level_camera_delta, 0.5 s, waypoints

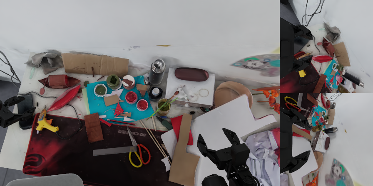R 280 976 112, -21 59 78, 97 4 23, 92. L -520 1125 255, 46 69 57, 78 0 -63, 68. Camera 1207, 0 96 26, 100 0 0

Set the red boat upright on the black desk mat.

L632531528487517512499
